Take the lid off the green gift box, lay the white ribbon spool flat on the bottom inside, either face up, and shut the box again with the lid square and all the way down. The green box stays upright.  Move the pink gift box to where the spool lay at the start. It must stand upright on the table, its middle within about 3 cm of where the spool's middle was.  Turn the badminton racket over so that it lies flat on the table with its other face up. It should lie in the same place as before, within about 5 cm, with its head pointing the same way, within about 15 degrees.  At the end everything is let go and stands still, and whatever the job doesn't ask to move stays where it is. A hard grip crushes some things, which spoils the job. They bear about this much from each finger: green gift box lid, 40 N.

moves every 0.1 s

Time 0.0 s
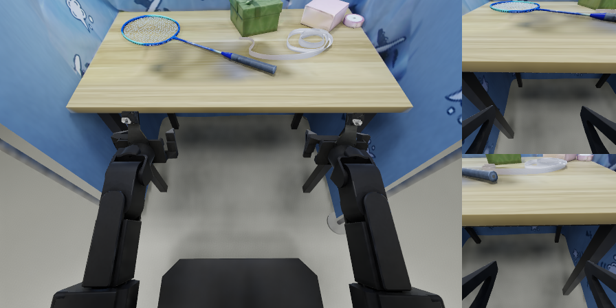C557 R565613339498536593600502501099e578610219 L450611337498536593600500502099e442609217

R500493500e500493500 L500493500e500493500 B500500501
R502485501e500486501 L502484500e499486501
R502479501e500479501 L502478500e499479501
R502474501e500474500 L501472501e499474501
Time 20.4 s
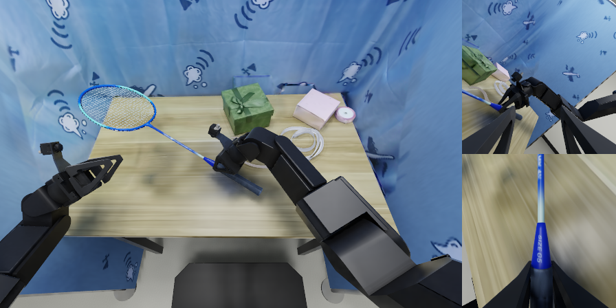C558 R488641323435576501541534585022e568602262 L436600306586475545513426434052e393584221

R486471474492497523490
R484469473491498525490
R482469471491497525490
R481469471491497525490
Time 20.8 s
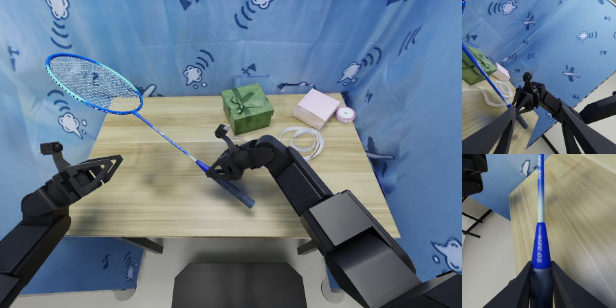C558 R484631312413548489522558579022e569604255 L436600306586475545513426434052e393584221

R480469471490497526490
R478470470489496526490e491505486
R477473469489496525490e490505488
R481482471491496519490
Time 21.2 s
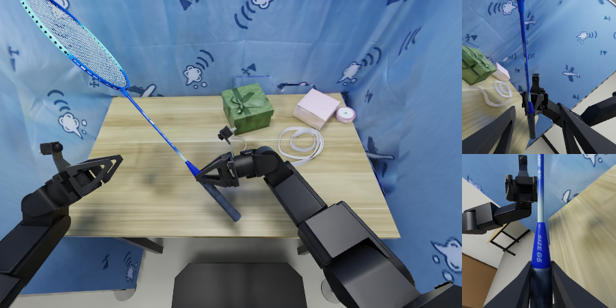C558 R479618303403512480495572570022e568606251 L436600306586475545513426434052e393584221

R483486475492497515490
R486491484495498509490
R490495492499498503490
R493496494
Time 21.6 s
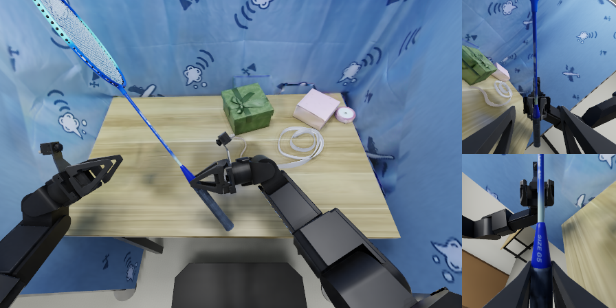C558 R476616299402502478487575565022e566607249 L436600306586475545513426434052e393584221

R494495495
R494494496
R494494496
R494495496
R495496497
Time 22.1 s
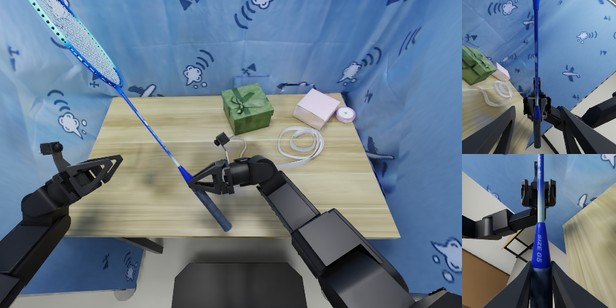C558 R475616298403501478486575565022e565607249 L436600306586475545513426434052e393584221

R498498498
R500498499
hold
R500498500
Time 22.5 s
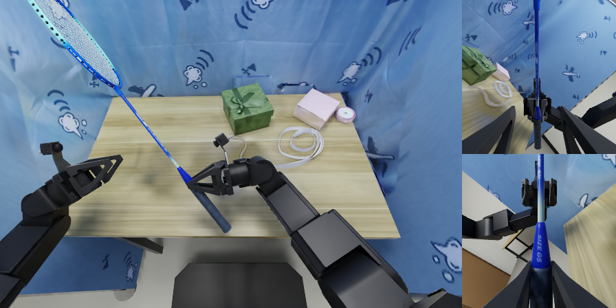C558 R475616298403501478486575565022e565607248 L436600306586475545513426434052e393584221

R500498500
R500498500
R500498500
R500498500
R500498500
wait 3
L506497504
L512495507
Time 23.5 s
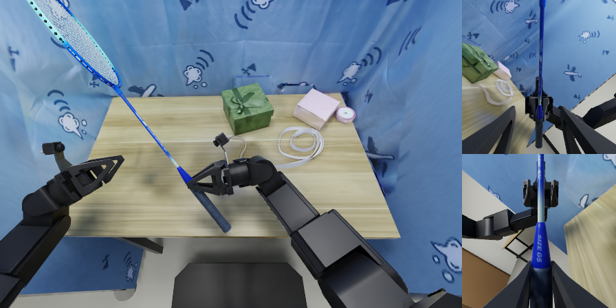C558 R475616298403501478486575565022e565607248 L437601307586477545514425435052e393584221

L521489512502500498500
L528483516504501497500
L533482517504501496500
L533482516503501497500
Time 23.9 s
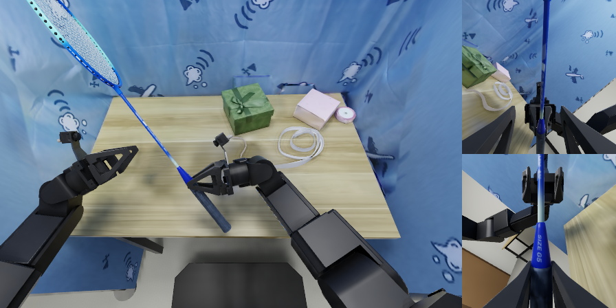C558 R475616298403501478486575565022e565607248 L446599313586477545513425435052e397588224

L531482516503501498500
L531481516504501498500
L526483513504500497500
L522485510503500497500
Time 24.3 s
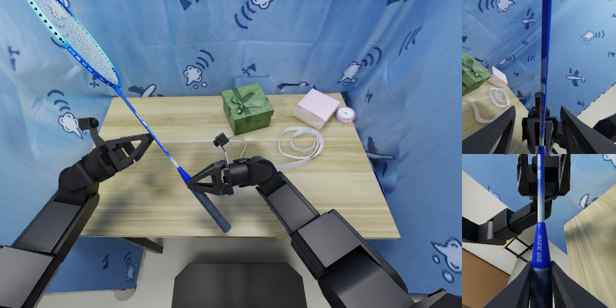C558 R475616298403501478486575565021e565607248 L456595319586476544513426434052e402592228

L513490505
L507491502502501498500
L504494500
L504495501
L503495500
L503495501
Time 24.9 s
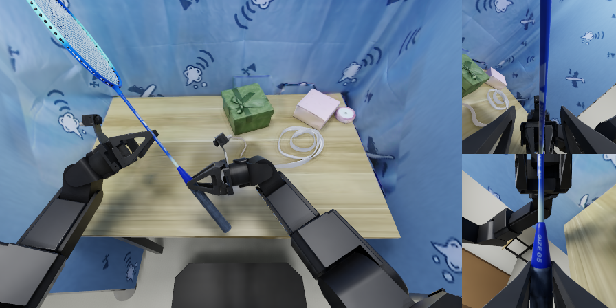C558 R475616298403501478486575565021e565607248 L457594320586475544512426433052e403592229

L504496500
L503496500
L502497500
hold
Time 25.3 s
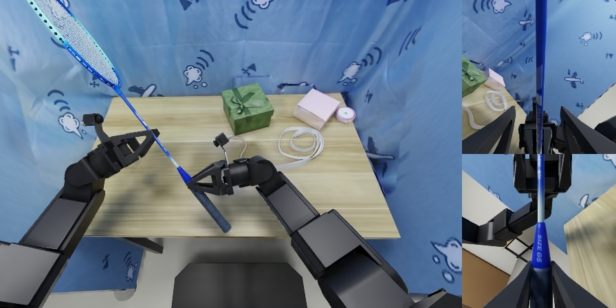C558 R475616298403501478486575565021e565607248 L458593320586474543511427433052e403593229

hold
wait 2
L500499499500500500460
L500498499500500500460
L500499499500500500462
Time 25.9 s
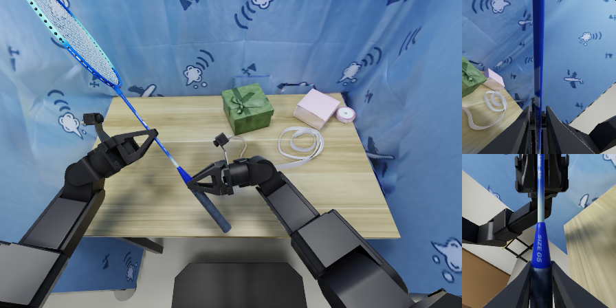C558 R475616298403501478486575565021e565607248 L458593320586473543511427433012e403593229

L499500499500499500482
L499500499500499500494
L500500499500500500494
L499500500500500500494
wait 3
R500499500500500500537
R500500500500500500537
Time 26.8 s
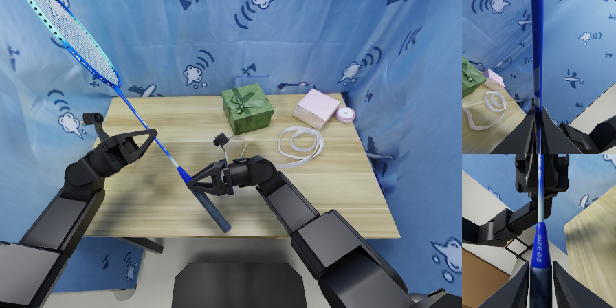C558 R475615298403501478486574565037e565607248 L458592320586473543511427432007e403593229

R500500501500500500531
R500500501499500500511
hold
hold
